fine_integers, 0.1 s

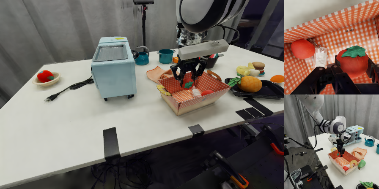R 459 48 108, -13 -9 -99, 33 93 -13, 44. Camera 147 383 393, 72 -28 -63, -39 -92 -4
45888,4837,10792,-5253,-29832,1738,4355

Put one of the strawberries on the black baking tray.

45969,5540,14427,-5056,-29677,1427,336
